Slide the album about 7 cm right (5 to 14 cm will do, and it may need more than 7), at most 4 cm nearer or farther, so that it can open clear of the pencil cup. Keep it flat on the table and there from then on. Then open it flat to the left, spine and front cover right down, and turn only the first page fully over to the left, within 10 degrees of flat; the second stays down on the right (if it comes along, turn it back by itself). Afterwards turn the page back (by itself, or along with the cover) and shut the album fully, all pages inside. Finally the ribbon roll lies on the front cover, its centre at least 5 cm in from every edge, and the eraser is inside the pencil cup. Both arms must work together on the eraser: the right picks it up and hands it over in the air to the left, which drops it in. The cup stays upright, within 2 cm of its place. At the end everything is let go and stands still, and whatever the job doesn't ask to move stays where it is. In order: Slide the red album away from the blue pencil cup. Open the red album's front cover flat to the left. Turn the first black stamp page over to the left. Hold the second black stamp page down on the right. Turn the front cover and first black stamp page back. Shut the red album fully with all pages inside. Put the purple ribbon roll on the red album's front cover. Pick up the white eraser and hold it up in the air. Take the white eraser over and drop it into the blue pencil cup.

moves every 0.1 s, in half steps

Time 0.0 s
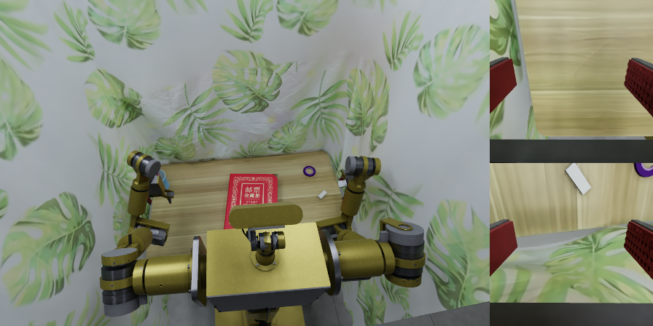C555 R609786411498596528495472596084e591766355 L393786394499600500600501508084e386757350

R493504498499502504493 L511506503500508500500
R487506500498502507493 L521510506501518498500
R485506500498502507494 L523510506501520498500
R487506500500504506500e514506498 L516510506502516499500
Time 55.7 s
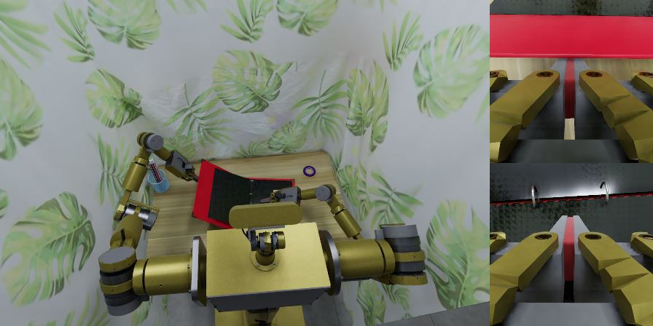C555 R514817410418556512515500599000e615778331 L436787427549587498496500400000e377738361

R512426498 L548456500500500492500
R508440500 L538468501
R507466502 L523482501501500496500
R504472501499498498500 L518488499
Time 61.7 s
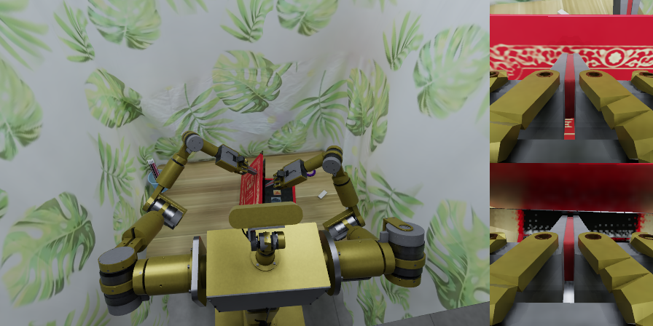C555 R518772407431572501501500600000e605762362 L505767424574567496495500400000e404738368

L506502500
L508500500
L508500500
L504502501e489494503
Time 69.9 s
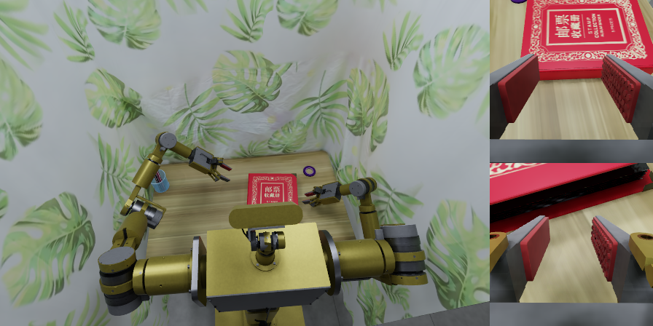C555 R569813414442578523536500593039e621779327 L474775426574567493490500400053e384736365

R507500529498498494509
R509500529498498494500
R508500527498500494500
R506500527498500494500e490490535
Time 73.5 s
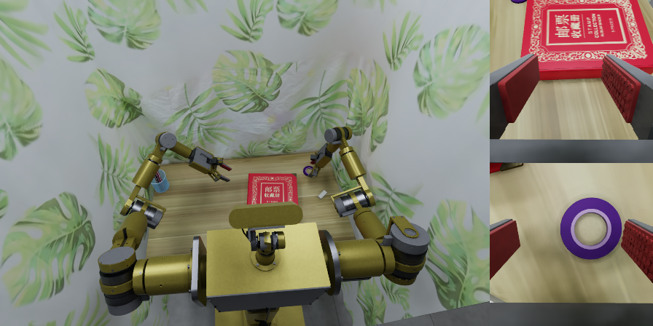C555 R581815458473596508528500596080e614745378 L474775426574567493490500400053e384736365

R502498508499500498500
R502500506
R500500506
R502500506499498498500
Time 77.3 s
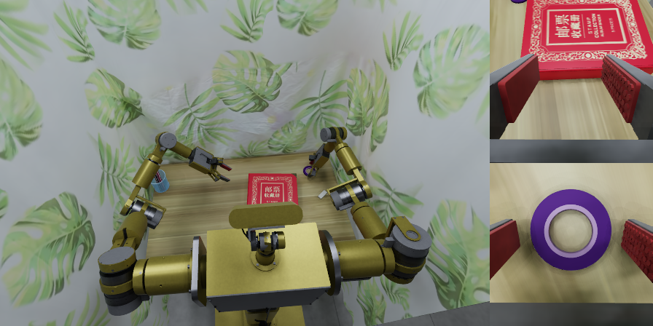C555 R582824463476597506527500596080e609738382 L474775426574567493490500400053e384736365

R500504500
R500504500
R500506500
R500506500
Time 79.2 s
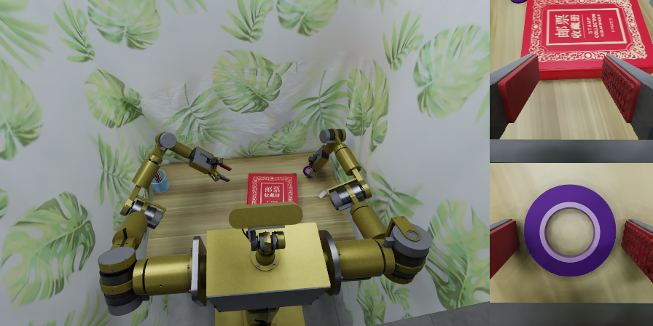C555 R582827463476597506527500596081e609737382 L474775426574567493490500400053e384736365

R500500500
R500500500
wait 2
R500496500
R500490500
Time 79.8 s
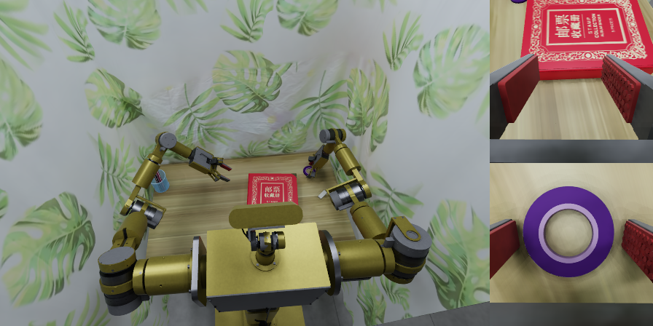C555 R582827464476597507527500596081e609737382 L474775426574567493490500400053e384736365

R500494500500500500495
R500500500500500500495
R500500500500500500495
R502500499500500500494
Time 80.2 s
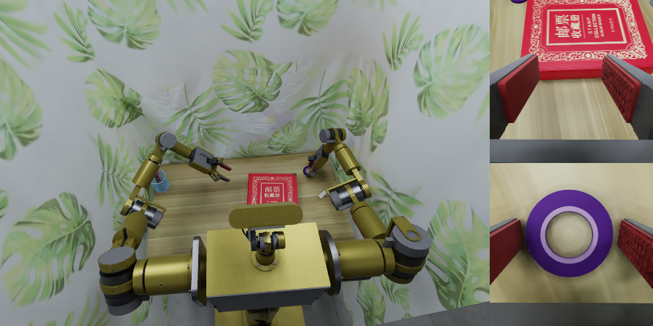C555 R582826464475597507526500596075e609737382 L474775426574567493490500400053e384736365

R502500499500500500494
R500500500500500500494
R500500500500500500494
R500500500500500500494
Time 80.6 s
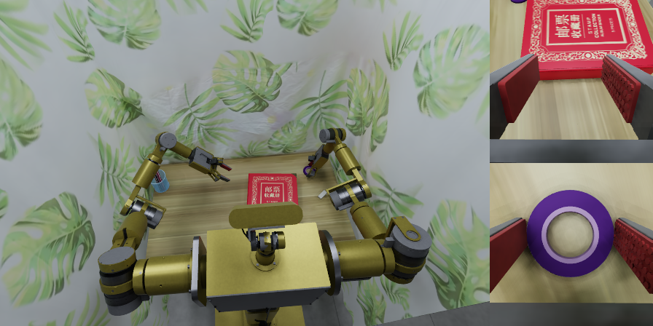C555 R582826464475597507526500597069e609737382 L474775426574567493490500400053e384736365

R500500500500500500495
R500500500500500500495
R500500500500500500507
hold
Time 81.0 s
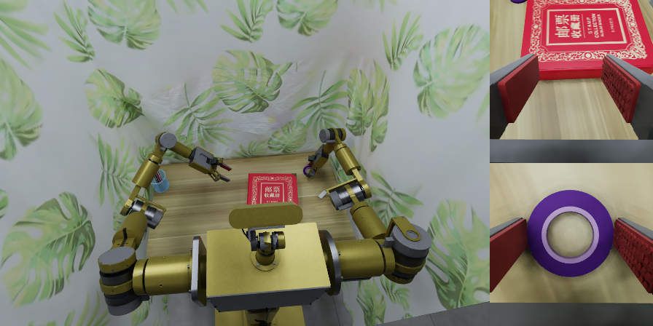C555 R582826464475597507526500597069e609738382 L474775426574567493490500400053e384736365

hold
hold
R489456491
R478414482
R460420466
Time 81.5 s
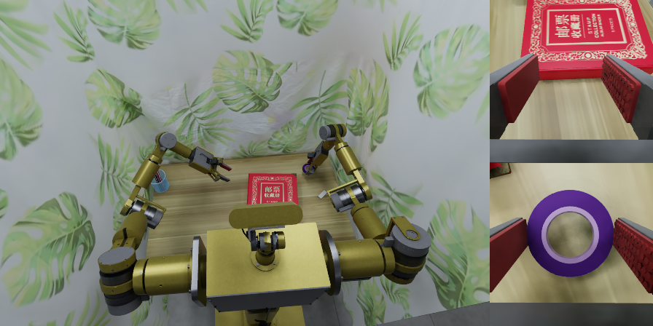C555 R578814460475597506527500596069e609740381 L474775426574567493490500400053e384736365

R440426462
R451460471
R473492479
R478500484
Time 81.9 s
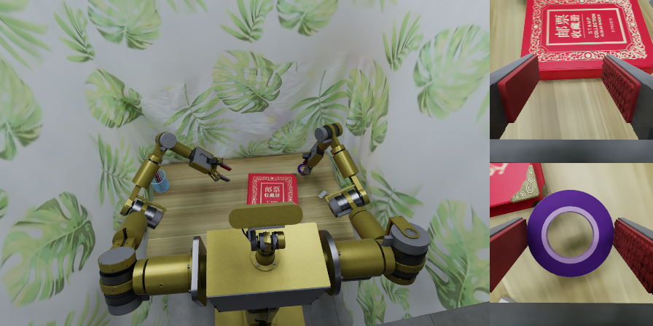C555 R570807454475597507527500596069e608744378 L474775426574567493490500400053e384736365

R478500484
R478500482
R476500482
R476498484
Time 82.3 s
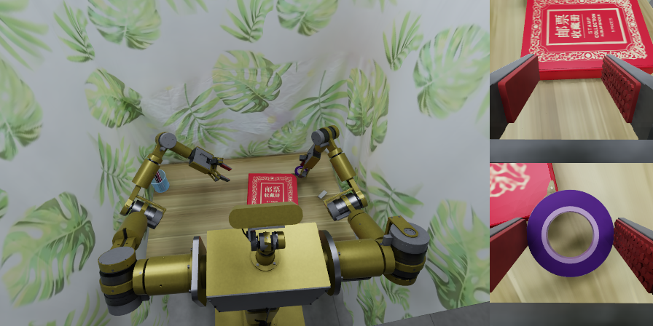C555 R565807451476597507527500596069e606747376 L474775426574567493490500400053e384736365

R481498485
R480502483
R478504484
R476502484
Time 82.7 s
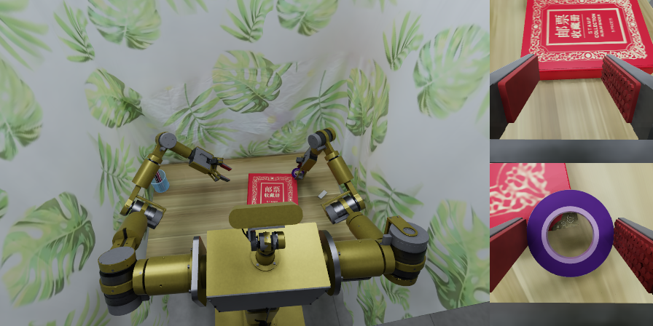C555 R561807447476597507527500596069e604749375 L474775426574567493490500400053e384736365

R478502482
R478502482
R478502484
R478502484e505506494
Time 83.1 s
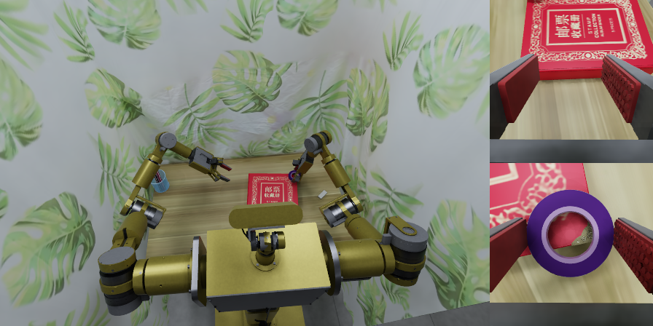C555 R556807443476597507527500596069e602751373 L474775426574567493490500400053e384736365

R478502484e505504496
R480502483
R478502484
R478504484
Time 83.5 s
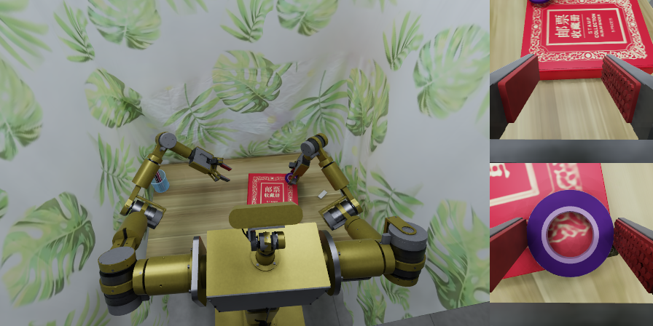C555 R552808440476597507527500596069e601753371 L474775426574567493490500400053e384736365

R478502482
R478502482
R478502484
R478502484
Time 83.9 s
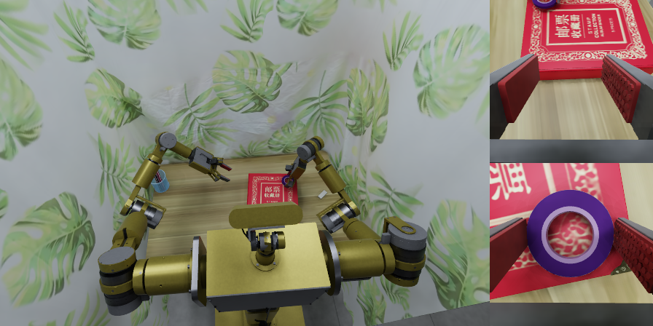C555 R548808437476597507527500596069e599754370 L474775426574567493490500400053e384736365

R478502484
R489502491
R489502491e504500501
R486500488e504502499
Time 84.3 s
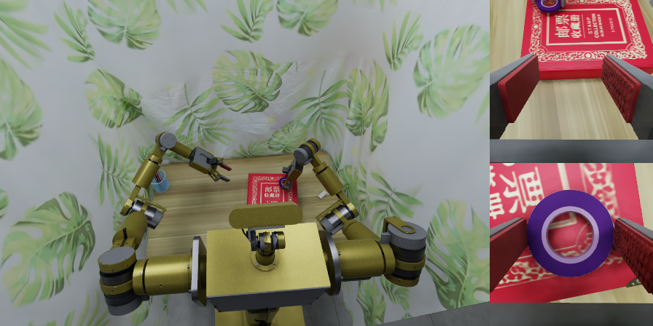C555 R543808433476597507526500596069e598755368 L474775426574567493490500400053e384736365

R488502489
R487502491
R487500491
R489500491
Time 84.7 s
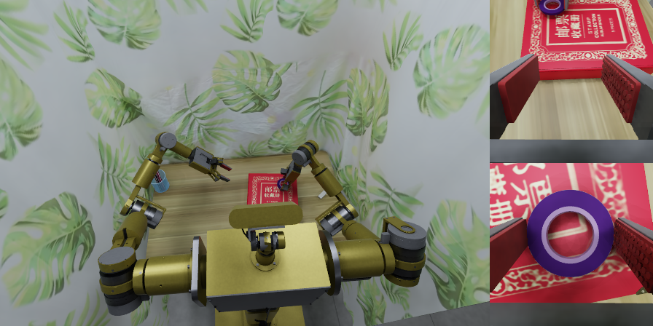C555 R541809432476597507527500596069e597756368 L474775426574567493490500400053e384736365

R489502491
R491502492
R492500494
R492500494
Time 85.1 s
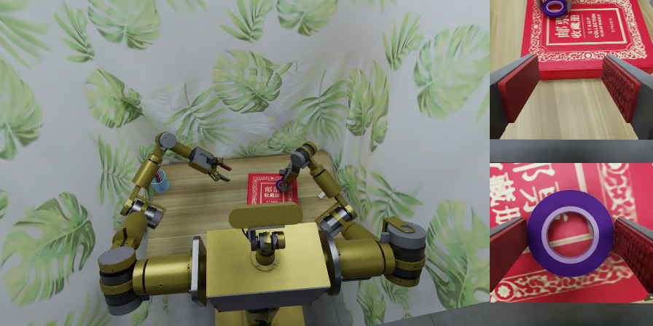C555 R539809430476597507527500596069e596756367 L474775426574567493490500400053e384736365

R494500493
R494500495
R494502495
R494502495
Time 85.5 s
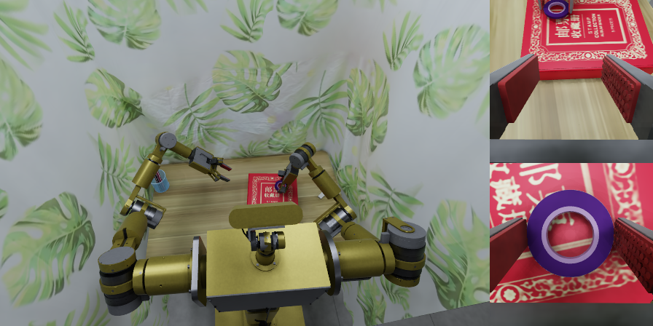C555 R538809429476597507527500596069e596757366 L474775426574567493490500400053e384736365

R495500497
R495500497
R497500497
R497500497
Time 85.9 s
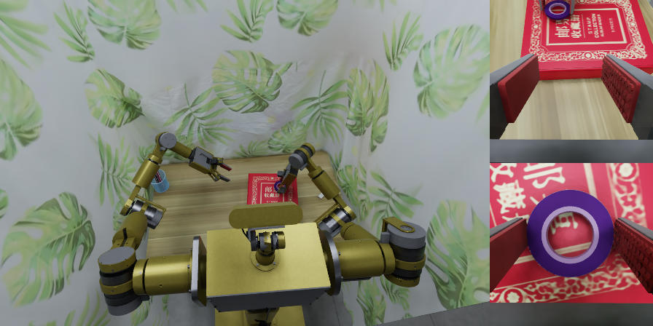C555 R537809429476597507527500596069e595757366 L474775426574567493490500400053e384736365

R495500497
R495500497
R497500497
R497500497
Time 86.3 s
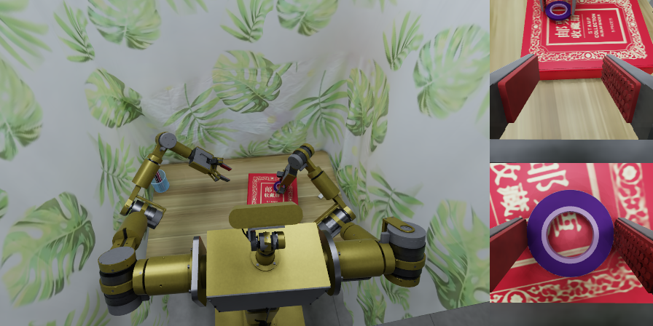C555 R536809428476597507527500596069e595757366 L474775426574567493490500400053e384736365

R495500497
R495500497
R497500497
hold
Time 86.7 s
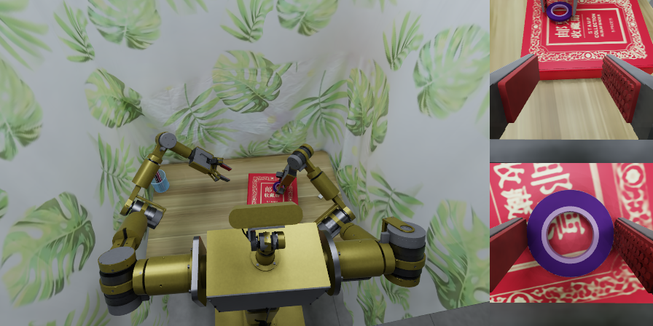C555 R536809427476597507527500596069e594757365 L474775426574567493490500400053e384736365

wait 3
R500502500
R500504500
R500506500
R500506500
R500506500
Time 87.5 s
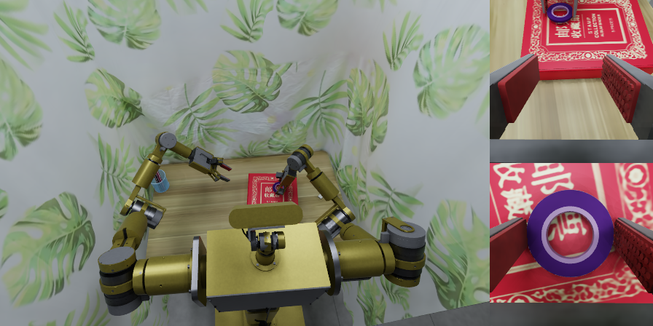C555 R535810427476597507527500596069e594757365 L474775426574567493490500400053e384736365

R500504500
R502504499
R500506500
R500506500
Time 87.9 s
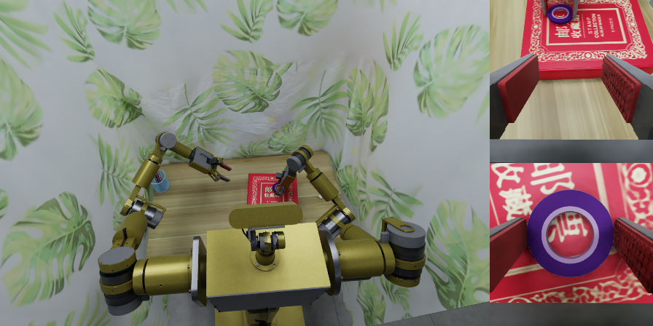C555 R535811427475597507527500596069e594758365 L474775426574567493490500400053e384736365

R500506500
R501506502
R500500500
R500500500
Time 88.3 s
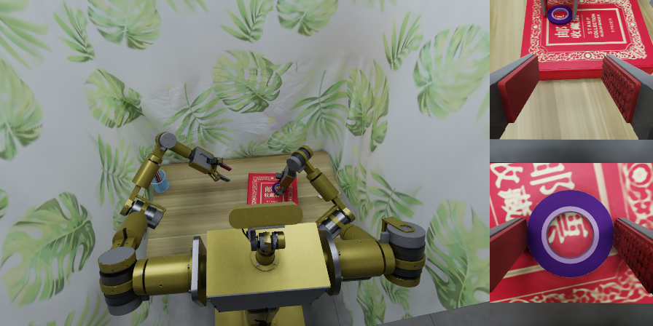C555 R535811427475597507527500596069e594758365 L474775426574567493490500400053e384736365

R500500500
R502498499
R502496499
hold
R500500500500500500514
R500502500500500500514
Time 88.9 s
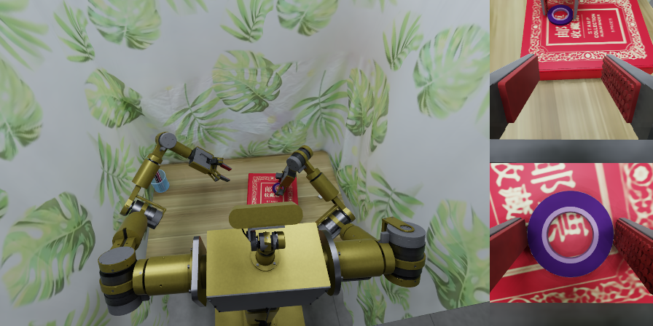C555 R535811427476597507526500596074e594758365 L474775426574567493490500400053e384736365

R500500500500500500512
R500500500500500500505
hold
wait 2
R500474500
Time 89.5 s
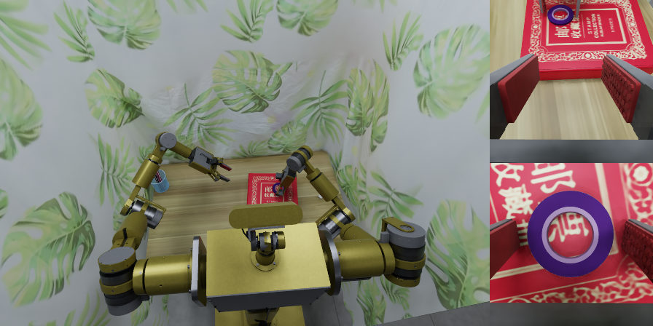C555 R536811427476597506526500596081e594758365 L474775426574567493490500400053e384736365

R500450500
R499466502
R498492501
hold
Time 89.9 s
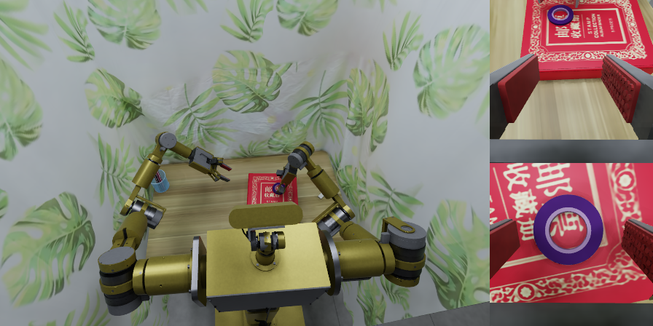C555 R536805427476597507527500596081e594756367 L474775426574567493490500400053e384736365

hold
R513500500499494498500
R523500501499488498500
R525500501499488498500
R530502501497488497500
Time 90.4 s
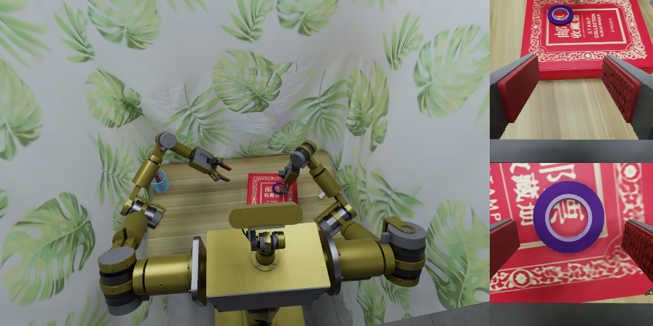C555 R540805427477597504518500598081e596755368 L474775426574567493490500400053e384736365

R528500502498488499500
R517498501500494500500
R517500501499492498500
R525502501499488496500
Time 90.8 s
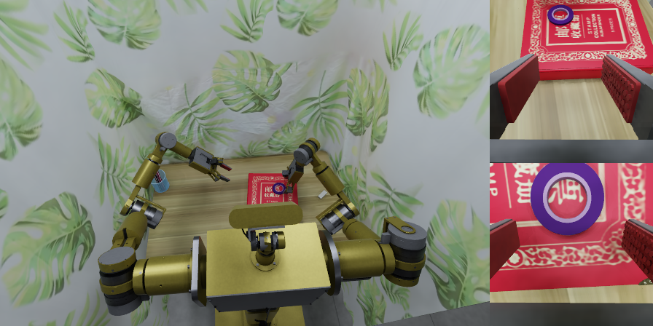C555 R544805427478597501510501599081e599754369 L474775426574567493490500400053e384736365

R530500501499488496500
R527500500499488498500e531490512
R528500502499488498500e531488514
R521500502499492498500
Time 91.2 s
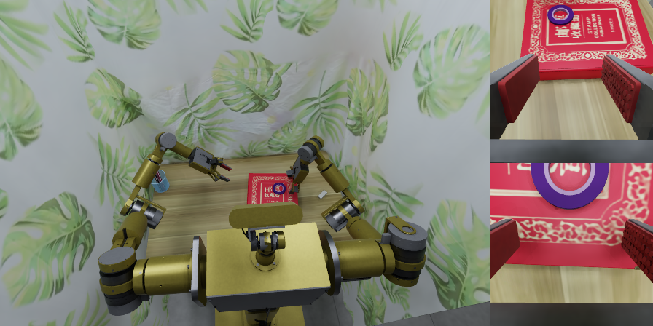C555 R550805427480598499501502600081e604752372 L474775426574567493490500400053e384736365

R519500501499492498500
R525502501499488496500
R528500502497488497500
R527500500498488499500
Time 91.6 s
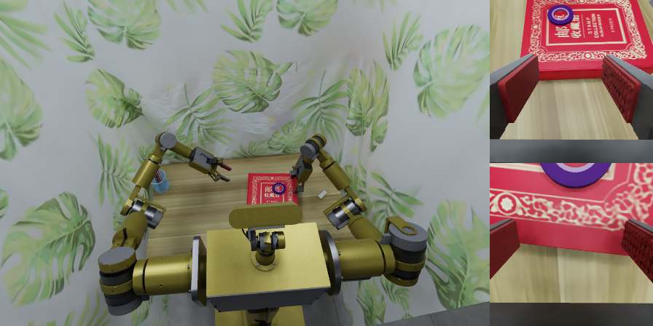C555 R555806427482598495492503600081e606751373 L474775426574567493490500400053e384736365

R528500502499488498500
R519500501499494498500
R519500501499494498500
R525502501499488498500
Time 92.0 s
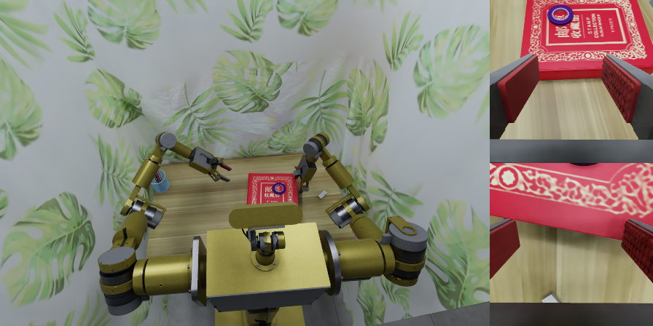C555 R560806427483598494485504599081e609750374 L474775426574567493490500400053e384736365

R527502500499486496500
R527502500499488496500
R528500502499488498500
R517500501499492498500
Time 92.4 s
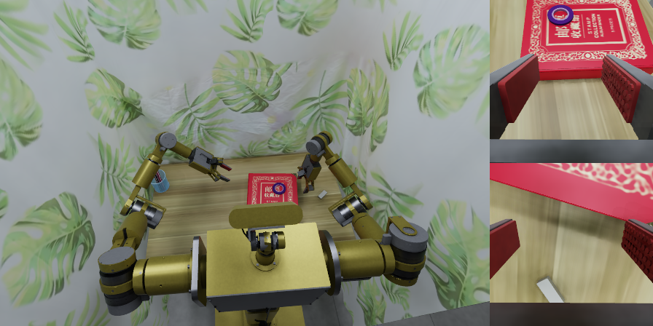C555 R565806427486599492476505597081e611749375 L474775426574567493490500400053e384736365

R519502501498492499495
R525502501498488499495
R528502502499488496495e502500499
R527504500499488496500e500502500
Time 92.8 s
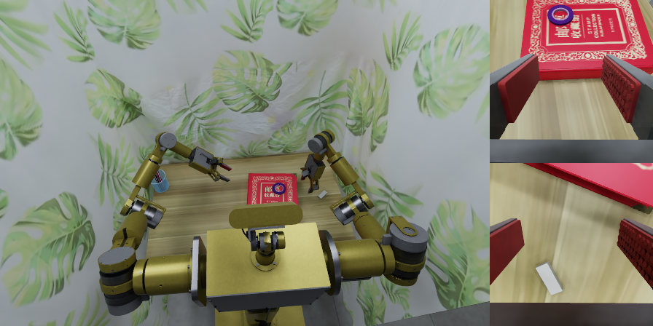C555 R571807427489599489468507594075e613748375 L474775426574567493490500400053e384736365

R525504499499488498500
R519502501499492498500
R520502502499494498495
R523502501499490498495
